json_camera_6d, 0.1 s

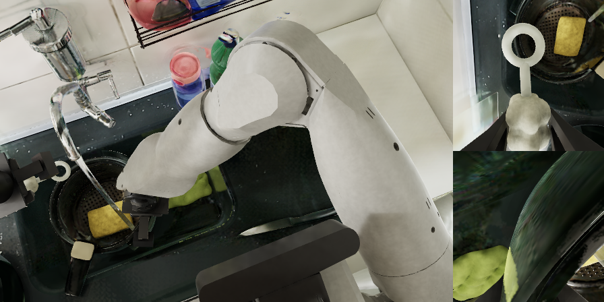R -187 137 1069, -8 33 94, -100 -3 -8, 25. L -388 68 843, 4 6 100, 42 90 -7, 38. Camera 1125, 0 -32 -95
{"right": {"position": [-0.187, 0.137, 1.069], "rotation": [-0.008, 0.942, -0.334, -0.997, -0.035, -0.076], "gripper": 0.025}, "left": {"position": [-0.388, 0.068, 0.843], "rotation": [0.906, -0.424, -0.014, 0.422, 0.904, -0.073], "gripper": 0.038}}

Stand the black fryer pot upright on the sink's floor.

{"right": {"position": [-0.189, 0.139, 1.069], "rotation": [-0.008, 0.943, -0.334, -0.996, -0.038, -0.083], "gripper": 0.048}, "left": {"position": [-0.387, 0.067, 0.842], "rotation": [0.906, -0.424, -0.013, 0.422, 0.904, -0.074], "gripper": 0.031}}
